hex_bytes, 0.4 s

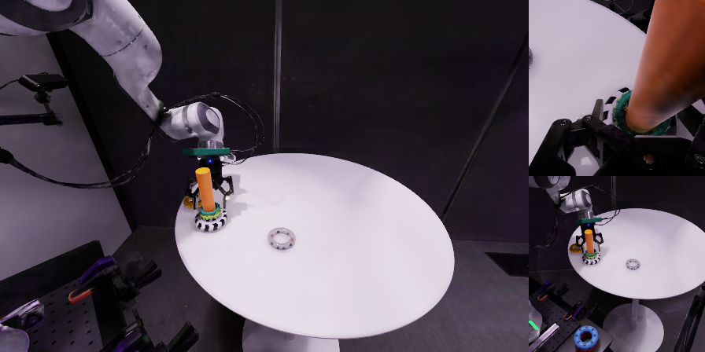R -175 398 506, 6 71 -70, -100 1 -7, 83. Camera 454, -1 48 88, 100 1 0

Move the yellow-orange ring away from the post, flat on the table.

75183A5C67EF69B935018
